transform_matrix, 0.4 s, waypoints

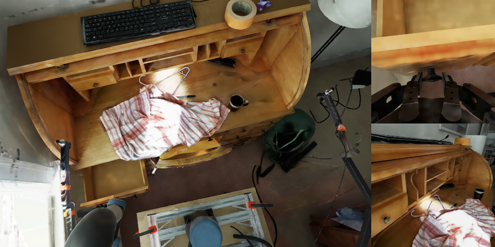R 212 486 65, 47 -7 -88, -14 -99 0, 31. Camera 153 36 1260, 32 -9 -94, -26 -96 0
matrix: 0.873 -0.139 0.467 0.212 -0.122 -0.990 -0.065 0.486 0.472 0.000 -0.882 0.065; gripper: 0.031

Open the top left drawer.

matrix: 0.871 -0.139 0.471 0.205 -0.122 -0.990 -0.067 0.485 0.476 0.001 -0.880 0.067; gripper: 0.000
